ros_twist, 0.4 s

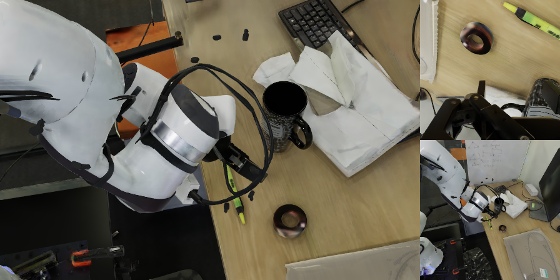R 487 160 118, 59 -8 -80, -37 86 -35, 72. Camera 318 -324 1011, 10 53 -84, 98 -19 0

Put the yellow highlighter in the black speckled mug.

twist: {linear: {x: -0.044, y: 0.087, z: -0.044}, angular: {x: -0.40, y: 0.33, z: 0.52}}
gripper: {position: 0.060}
